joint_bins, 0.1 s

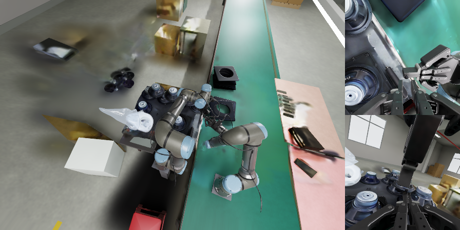R joints -54 -124 -131 73 119 -18, 475 53 248, 44 90 0, 86 -42 30, 2. L joints -95 -92 -96 -87 82 21, 465 69 284, -7 -15 -99, -43 -89 17, 19. Camera -263 91 1304, 51 19 -84, 37 -93 1

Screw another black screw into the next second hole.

128 127 128 129 129 140 0 128 127 128 129 126 129 56
